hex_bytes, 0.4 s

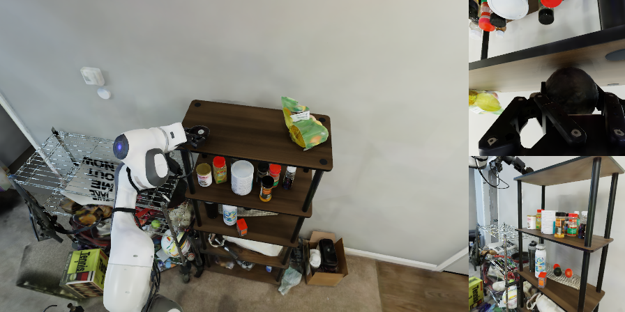R -136 740 734, 51 53 67, -79 -1 61, 60. Camera 1469, 0 76 65, 100 0 0

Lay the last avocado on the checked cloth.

74F7F86A880080080051D
